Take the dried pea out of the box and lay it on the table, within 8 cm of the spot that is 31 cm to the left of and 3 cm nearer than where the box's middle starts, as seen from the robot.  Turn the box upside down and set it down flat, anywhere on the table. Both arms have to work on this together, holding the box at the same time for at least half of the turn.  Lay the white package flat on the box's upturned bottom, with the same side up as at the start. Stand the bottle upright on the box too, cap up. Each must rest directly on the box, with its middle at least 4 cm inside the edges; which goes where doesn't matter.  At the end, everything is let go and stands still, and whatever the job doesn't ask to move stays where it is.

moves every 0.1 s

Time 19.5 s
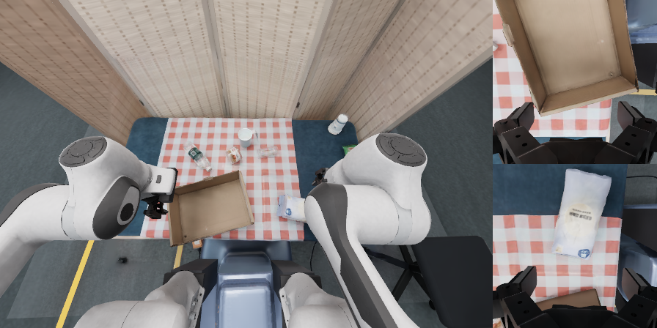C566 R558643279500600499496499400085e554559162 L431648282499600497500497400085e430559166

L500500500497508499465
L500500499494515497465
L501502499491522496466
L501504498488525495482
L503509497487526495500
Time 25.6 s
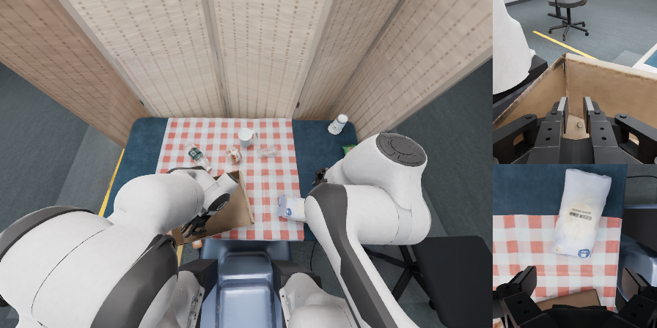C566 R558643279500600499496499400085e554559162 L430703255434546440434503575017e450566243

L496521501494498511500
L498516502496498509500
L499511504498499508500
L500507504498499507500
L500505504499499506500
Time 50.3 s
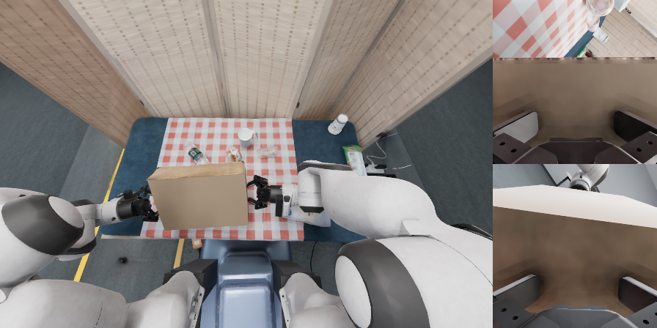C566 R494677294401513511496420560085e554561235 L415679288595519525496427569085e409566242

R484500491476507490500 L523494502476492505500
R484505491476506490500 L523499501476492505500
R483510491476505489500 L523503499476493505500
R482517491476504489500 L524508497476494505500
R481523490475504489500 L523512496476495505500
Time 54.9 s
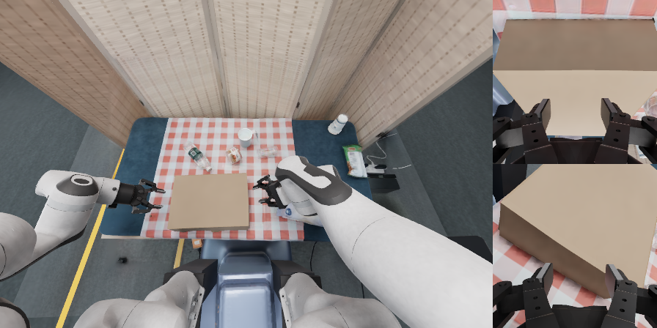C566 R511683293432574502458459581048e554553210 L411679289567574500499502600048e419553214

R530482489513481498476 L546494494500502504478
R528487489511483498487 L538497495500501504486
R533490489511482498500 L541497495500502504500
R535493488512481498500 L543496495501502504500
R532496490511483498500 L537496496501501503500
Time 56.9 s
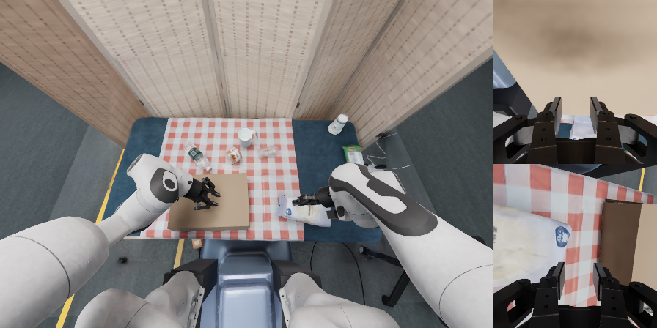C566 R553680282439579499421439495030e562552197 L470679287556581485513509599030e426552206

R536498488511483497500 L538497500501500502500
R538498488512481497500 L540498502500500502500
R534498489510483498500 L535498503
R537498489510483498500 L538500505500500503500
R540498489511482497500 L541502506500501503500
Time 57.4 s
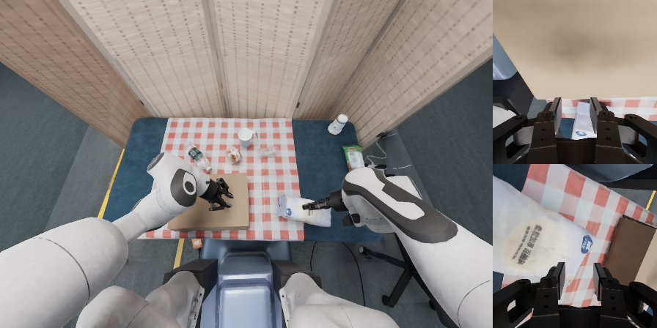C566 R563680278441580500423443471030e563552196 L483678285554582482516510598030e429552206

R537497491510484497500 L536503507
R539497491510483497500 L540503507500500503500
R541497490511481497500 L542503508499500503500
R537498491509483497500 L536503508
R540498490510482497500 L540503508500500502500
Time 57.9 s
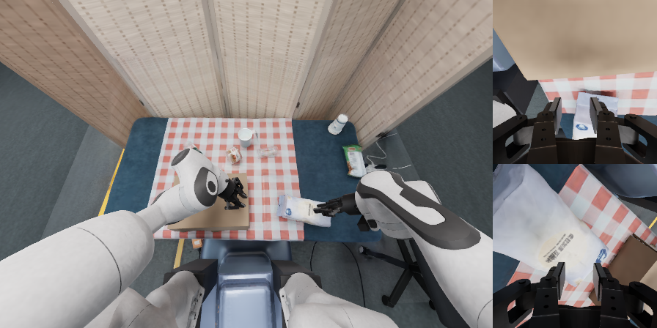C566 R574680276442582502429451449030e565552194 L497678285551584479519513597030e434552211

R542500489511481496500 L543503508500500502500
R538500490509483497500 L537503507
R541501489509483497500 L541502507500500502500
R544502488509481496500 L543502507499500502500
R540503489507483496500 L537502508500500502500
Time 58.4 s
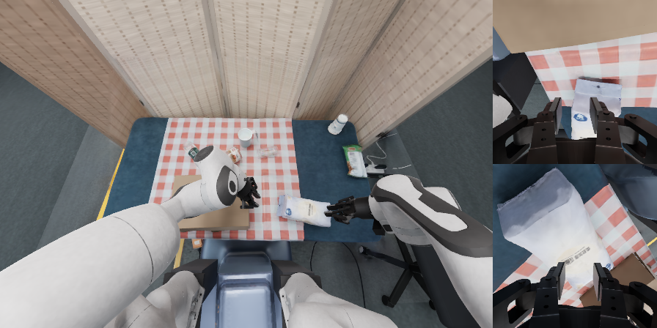C566 R584679273444583506440464429030e566552193 L512678285548584476522515596030e440553216

R543505489507482496500 L541503508500500503500
R545508488508481496500 L543504508500501503500
R542509488506483496500 L536504508
R543515487506482496500 L536510508500501503500
R541518487505482496500 L532515508500501504500
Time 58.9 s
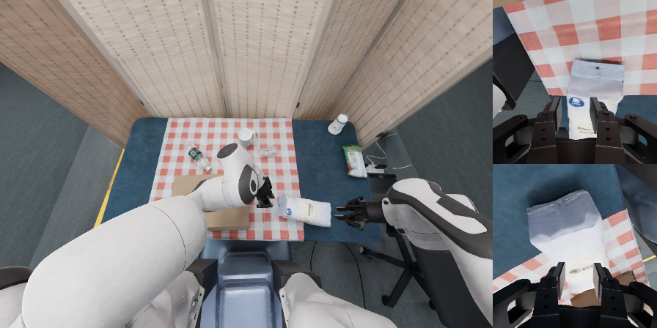C566 R594680271445583509453478415030e567552195 L526679285546585473524517596030e446556221

R539520488505483497500 L529518508500501504500
R532517490502487497500 L521514508501501503500
R526518493501489497500 L515516509
R521518496501490498500 L509516509
R519518497502491498500 L506515508
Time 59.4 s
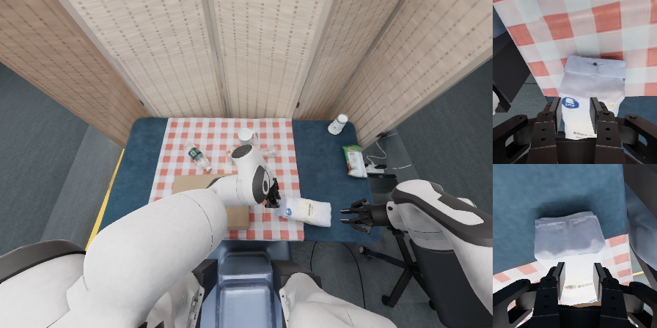C566 R599684269446584508465486407030e569553200 L533685285543585471526519595030e452559227

R518518498502492498500 L505514507
R519518499501494498500 L506511506
R518517499501495498500 L506510506
R518516499501495498500 L506509506
R518516499501495498500 L506509506
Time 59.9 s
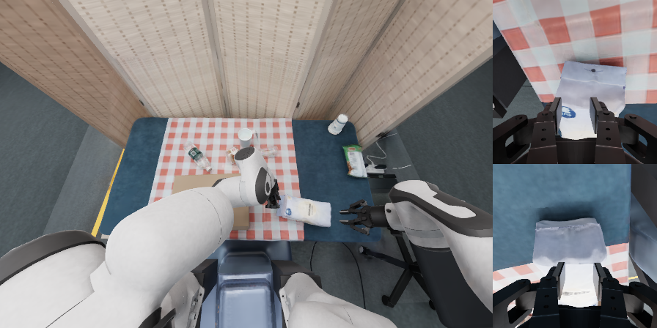C566 R600687268445583508472490405030e570553204 L534689286542586471525519595030e454560229

R518515499501495498500 L506508506
R518513500500497498500 L506505506
R517511500499498498500 L506502506
R517509500498499498500 L505500505502499498500
R516508500498499498500 L504499505502499498500
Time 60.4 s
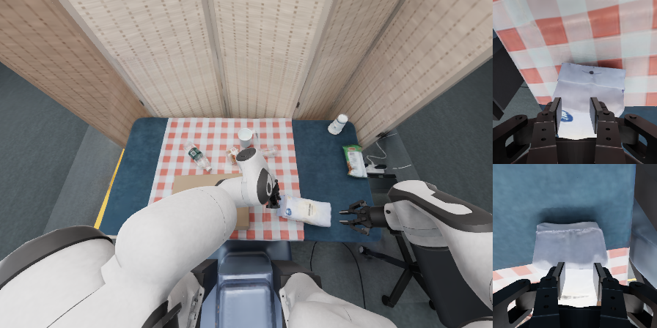C566 R601689268445583508474492404030e570553207 L534691286542586472525519595030e455561231

R515508500498499498500 L503499504
R514508499 L502500503
R509508498 L500500502
R505506498
R500503499
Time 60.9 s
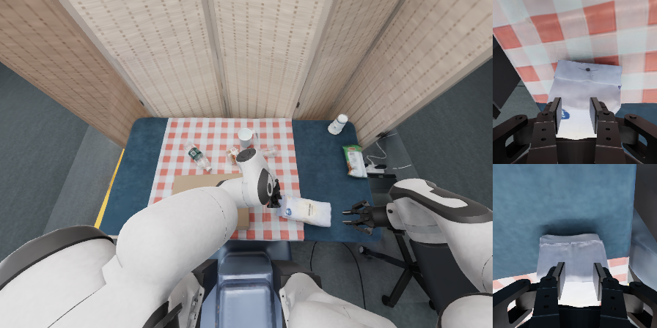C566 R605691268447585506474491404030e571554211 L535691287543586473525517595030e455561231

R498500500
R497497501
R496496502
R496496501
R497496501
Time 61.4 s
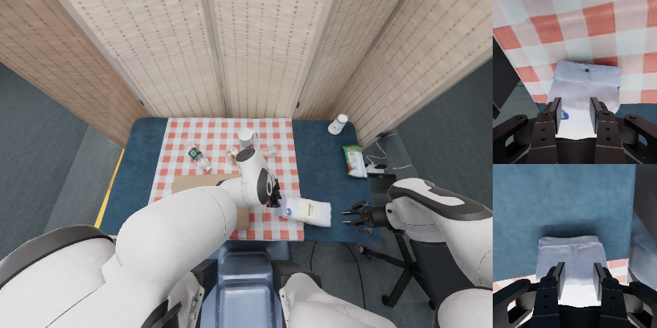C566 R605692268447585505475490404030e571554212 L535691287543586473524517595030e455561231

R497496501
R498496500
R498496500
R498496500
R498496500
R498497500
R498498499
R499500498
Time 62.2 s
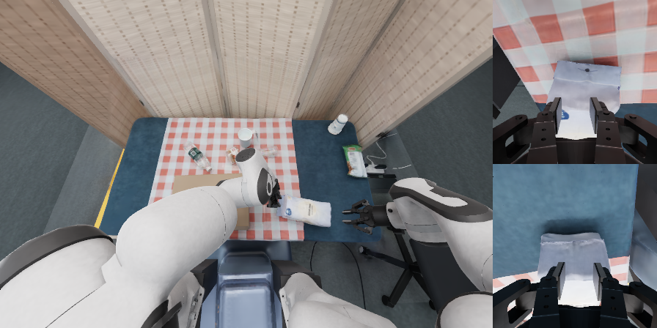C566 R605691268447584506475491404030e571554211 L535691287543586473524517595030e455561231

R499501498
R499502498
R498502498
hold
hold
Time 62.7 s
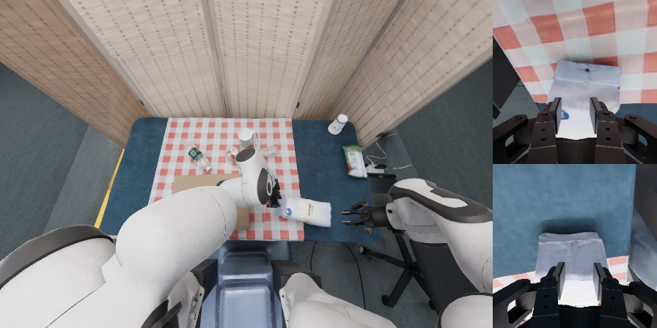C566 R605691268446584506475491404030e571554211 L535691287543586473524517595030e455561231

hold
hold
hold
R502515501501500500490 L501513500500500499540
R503530502501500501490 L502525500500500499540
R503531501501499501491 L502526500500500499540
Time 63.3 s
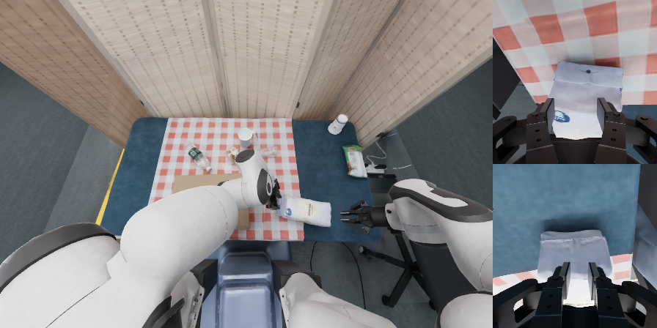C566 R603692269445583509473492404020e571555213 L535693286544585472525518595051e456562232

R506544498499498501500 L503533502500499499540
R509553498499497502500 L504537503501499498528
R510547498499497501500 L505529505501499498514
R512548499498497501500 L505528505
R513546501498497500500 L507526505
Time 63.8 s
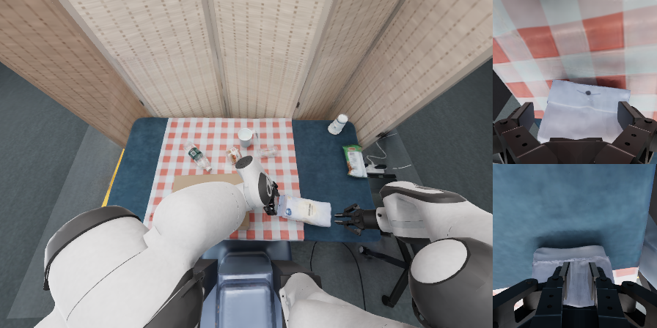C566 R603704268442581510472492404020e574559225 L535705285545584471525519595085e461567238

R509540504499497500500 L511521504
R505536504499496499500 L513517503
R499528505499496499500 L516511502
R495522506500497499500 L517506502
R491515506 L519503500
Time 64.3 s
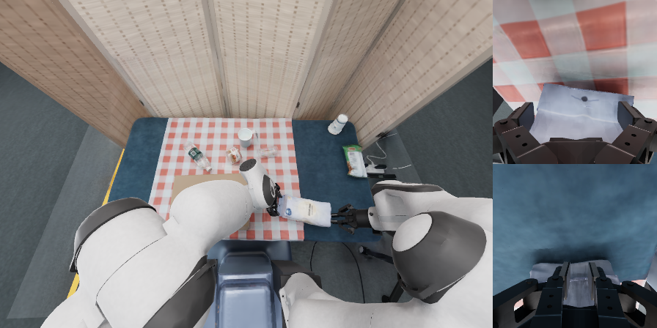C566 R600711269442581508473490404020e575563233 L540710285546584471526519595085e464571242

R490512505501497500500 L520502499502499499500
R493511502 L516502499
R493510500 L515504498
R491509500500498501500 L515505498501498500500
R490509500 L517506497
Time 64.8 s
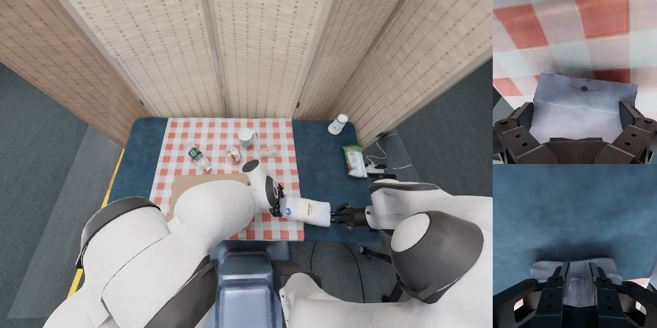C566 R599711270441580508473490404020e575563234 L543710284547583471526519595085e464572242

R489508501500497502500 L518508496
R488508501500497502500 L520509495501499500500
R487508501500497502500 L521509495
R486507501500497503500 L521509494
R485507501500497503500 L522508494
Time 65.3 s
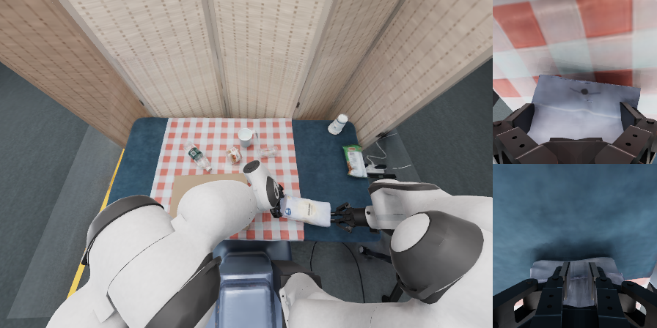C566 R599711270441580508473490404020e575563234 L543711284547583470526519595085e465573243

R485507501500497503500 L522506494
R485507501500497503500 L521505495
R485507501500497503500 L520504495
R485507501500497503500 L520503496
R485507501500497503500 L520502496
R485507501500497503500 L520502496
R485507501500497503500 L520502496
R485507501500497503500 L520502496
R482500502501497504500 L522495496501500498500
R479493503501497504500 L525488496
R477482504501497505500 L526477496
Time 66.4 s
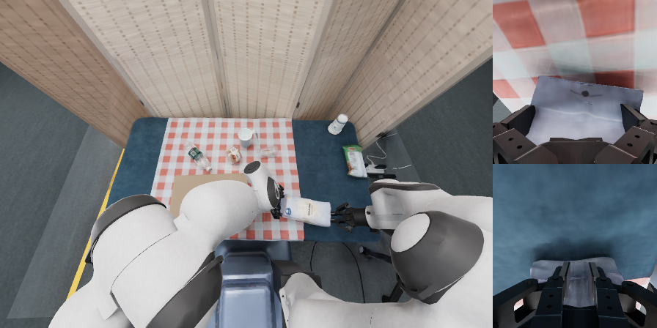C566 R599711271441581509473491404020e575562233 L544712284547583470526519595085e465573243

R475471506501497506500 L527466496
R474452507500496506500 L526447497500499498500
R472436506499495506500 L523430496
R466423508499493506500 L515416494499497499500
R464438506500494507500 L513431492499497499500
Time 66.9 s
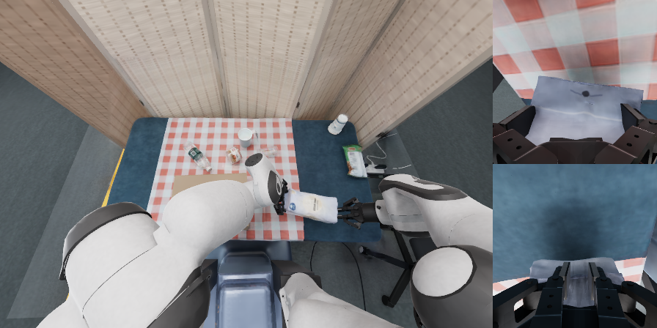C566 R601696274443582509473491404020e572557221 L546698288549583472525517595085e461568238

R458438505500492507500 L506430488499495500500
R442448501499491507500 L489439484499494501500
R428452499497489507500 L474442481498494501500
R432466497497490507500 L478455481498495501500
R428478494497490506500 L474466480498495501500
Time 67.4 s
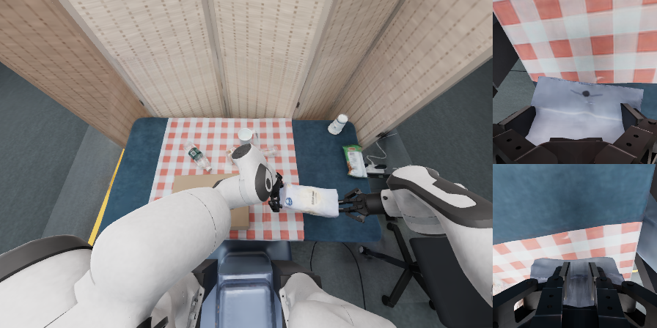C566 R592679278442581507478493403020e567553203 L537681288551583475520517597085e452559227

R428488492497491506500 L473475479498496501500
R426494490497491505500 L471482478498496501500
R423497491497491504500 L468484479498496500500
R422498491497491504500 L466484480499496500500
R422497492497491504500 L466483481500497499500
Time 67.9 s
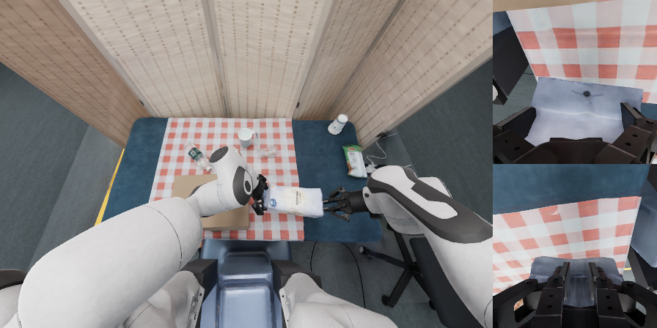C566 R576677278441581502485491402020e565552196 L520680286550583477513519597085e444555219

R422496492498492504500 L466482482500497499500
R423496494499493505500 L466482482500497498500
R423496494499493505500 L466482482500497498500
R423496493499493505500 L465483482500497498500
R423496493499493505500 L465483482500497499500
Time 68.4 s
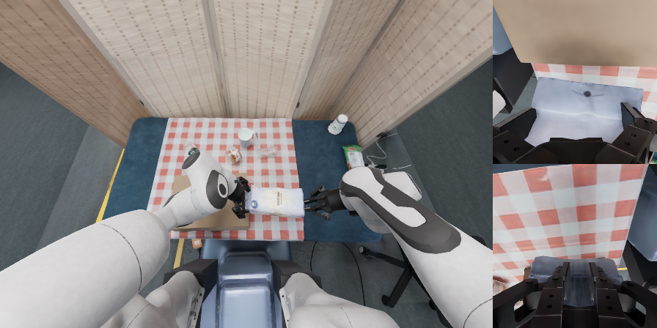C566 R558677279442581498490490401020e562552192 L502680284552583480508518598085e436552212

R424496493499493505500 L465484482500497499500
R425496493499492505500 L466484483499497498500
R425496493499492504500 L466484483499497498500
R426495493498492504500 L466485483500498498500
R426496493498493504500 L466486483500498498500
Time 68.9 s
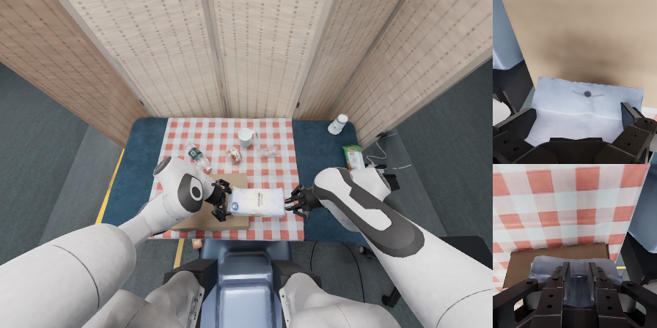C566 R539677280442581495496490401020e561552191 L483679282552583483502519598085e430551204

R426496493498493504500 L466487483500497498500
R427497493499493504500 L467488482500497498500
R427498492498493504500 L467489483500498498500
R427499492498494504500 L467490484
R429501492498494503500 L469491485499499497500
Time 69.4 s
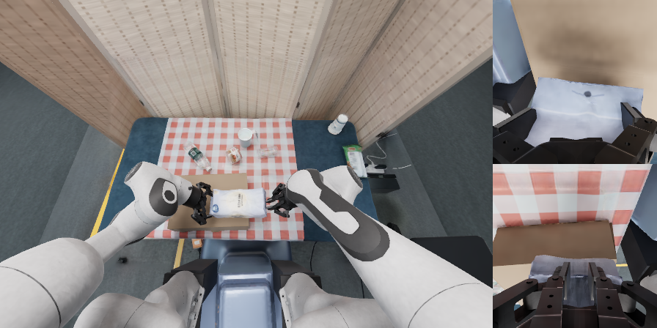C566 R521676280441581493500492400020e559552192 L465680280553584485498518598085e426552198

R435508492497495503500 L476496486499500497500
R442513492497495503500 L483501487
R451516492496495503500 L492502488
R459520493496496503500 L500506489
R464520495496495503500 L505508490498502498500
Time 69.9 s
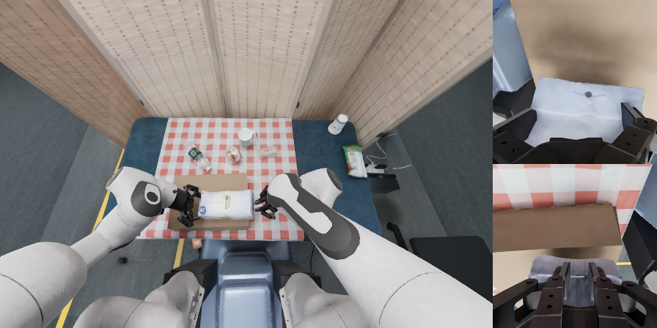C566 R510679279441581493500491400020e557551195 L454681279554583487497517598085e425552197

R468517496497495503500 L509508491498502499500
R470515498498495503500 L511510492498503499500
R471513500499495503500 L512510493499503499500
R472510501499495504500 L512510493
R472510501499495504500 L514510494
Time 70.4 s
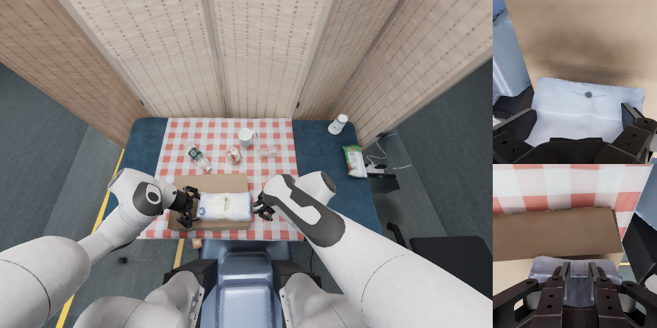C566 R508684278441581492500489401020e556551200 L452685278554583486498518598085e425552200

R473511502500495504500 L515510494
R474512502499495503500 L516510494
R474512501499494503500 L516507494
R474511501499494502500 L516506495
R474510501499495502500 L516503496
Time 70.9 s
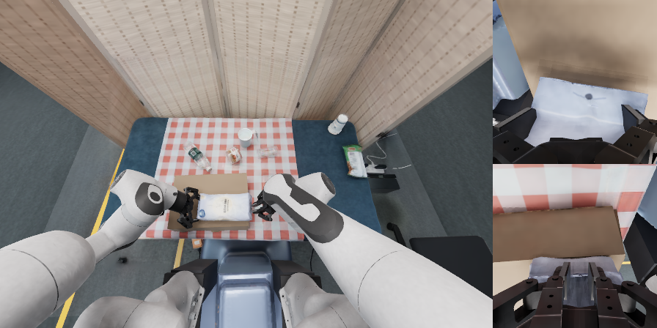C566 R508685278441580492500491400020e555551201 L452687278554583485499518598085e426552202

R474509501498495502500 L516502496
R475509501498495502500 L516501497
R475509501498495502500 L516501497
R475509501498495502500 L516501497
R475509500498495502500 L516501497
R489509500499497501500 L507501499
R503509499500500500500 L497501500500500500500
R511505500 L489492502
R519500500 L481483503
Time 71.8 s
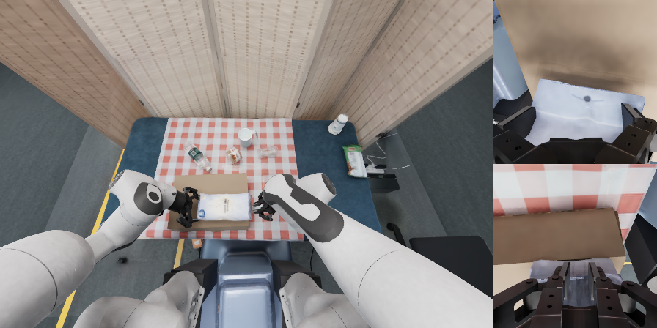C566 R509686278441580493498490400020e555551201 L450687278554583486499518598085e425552202

R526496501 L470478506
R531492501 L462476508
R533489500500497501500 L456475509
R524491498500497501500 L467481505
R523490498500497501500 L475486514503505505500
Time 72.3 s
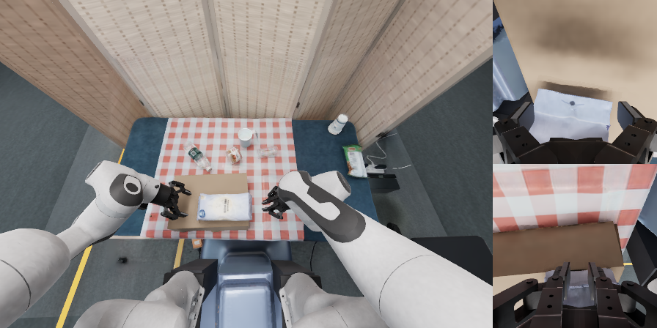C566 R519683280441580495497491400020e558551198 L438680283554583486498517599085e424552202

R523489498500496501500 L482490524506511510500
R519491497500496500500 L488493523505511510500
R522489499500497501500 L493497532506513512500
R524487501500497500500 L497503539507515514500
R521488501499497500500 L498507535506513513500
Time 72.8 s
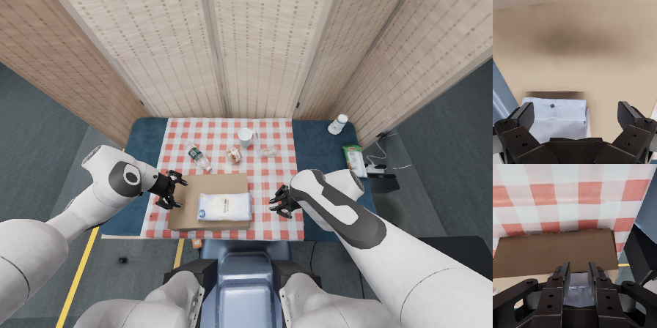C566 R526680280441580495497492400020e559551195 L434676294543589488510509599085e425552204

R522486503499497501500 L500508539506514514500
R523484505 L499508543507515515500
R520487505 L498507537507513513500
R523486506 L499505541507514513500
R524485506 L499505543508515514500
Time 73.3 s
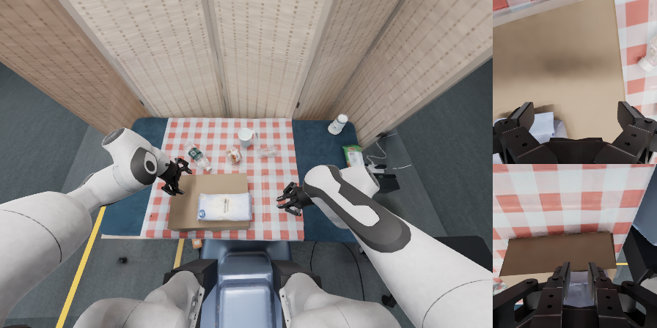C566 R534676282440580495498492400020e560552193 L435677307528596490525502597085e428552213

R521487504 L499504537507512513500
R522485505 L500504542508513513500
R524485505 L501504545509514514500
R521487504 L500503539508512512500
R515491503 L501503542508512513500
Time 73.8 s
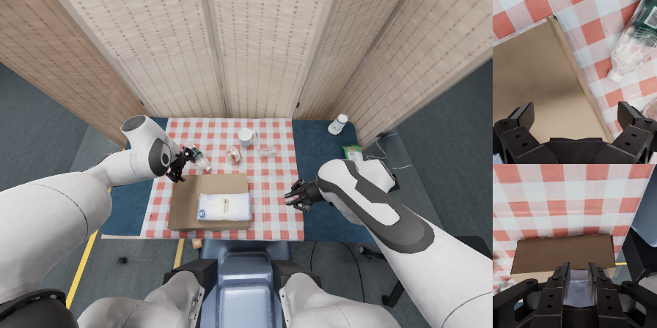C566 R541671284440580495498492400020e561552192 L435678321513599497540498591085e430554221

R509495501 L501503545509513514500
R505498499498497499500 L500502540508511513500
R504499498498497499500 L502502543508512513500
R504499498498497499500 L503503547509512514500
R503499499 L503502541508510512500
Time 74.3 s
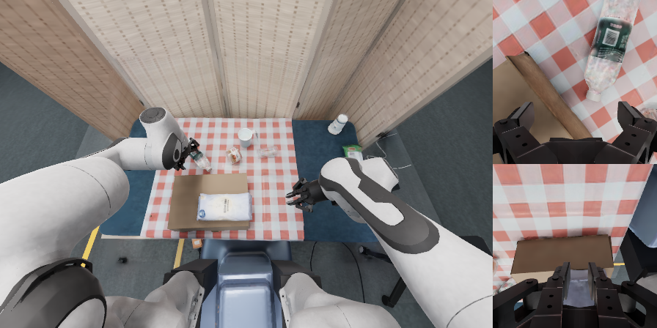C566 R542670284440580494499491400020e561552191 L435678335498600506556496583085e433557229

R503499500 L503508543509510513500
L502514544510512514500
L501513537509509511500
R499502501 L501522534509510512500
R499502501 L499526530509510512500
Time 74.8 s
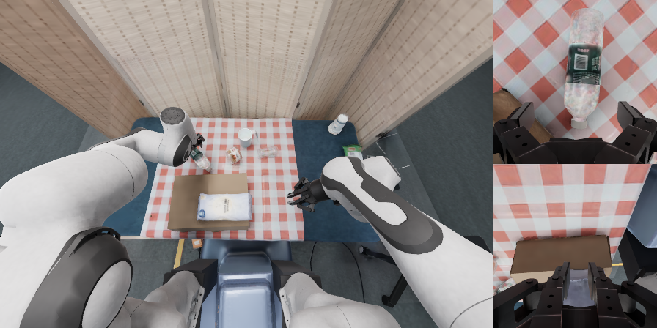C566 R543670284440580493500491400020e561552191 L435684347486598516569498573085e435561238

R499502501 L498526526509509511500
R499502501 L499526520508507509500
R499502501 L499522515507505507500
R500502501 L499517512506503505500
R500502501 L500512510505502504500
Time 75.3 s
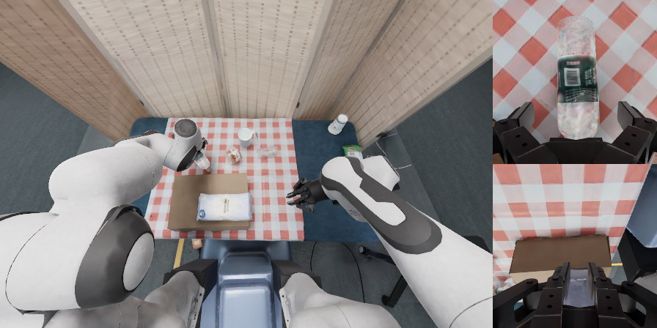C566 R542670284440580492500491400020e561552191 L434693352480595523575500566085e438565246

R501502501 L500509509505502503500
R501502501 L500506509505502503500
R501502502 L501506509504501503500
L501506508504501503500
L502506508504501503500
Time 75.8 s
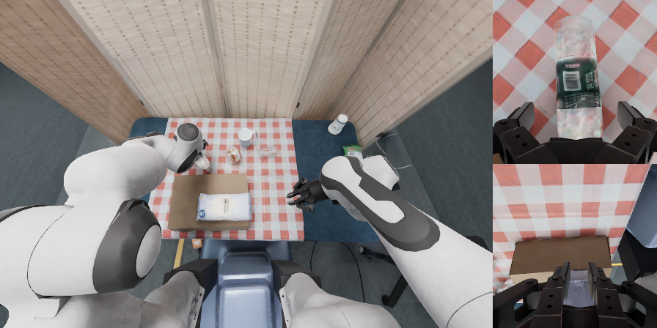C566 R542670284440580492500490400020e561552192 L433698353478594525577501564085e439567248

L503505508505501502500
L503502507504500501500
L503499506504500501500
L502497506504499501500
L502496506504499501500
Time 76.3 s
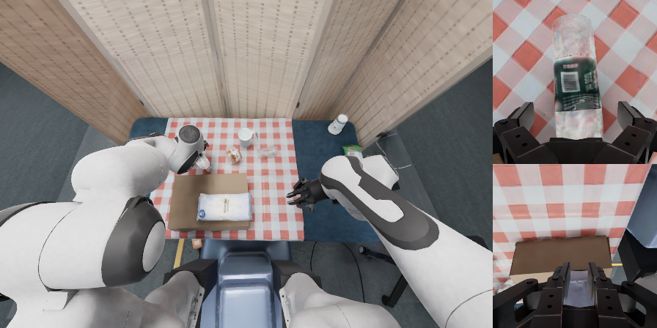C566 R543670284440580492500490400020e561552193 L433699353477594526578501563085e440569250

L503496506503499501500
L503497504
L503499503
hold
hold
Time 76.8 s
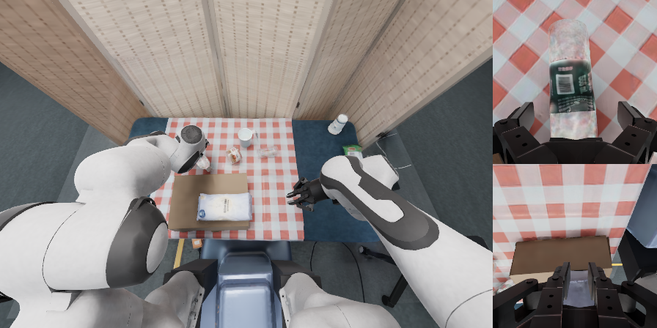C566 R543670284440580492500490400020e561552193 L434698355476593528577500564085e441569250

hold
hold
hold
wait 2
L496514501500497500500
L494525503500494500500
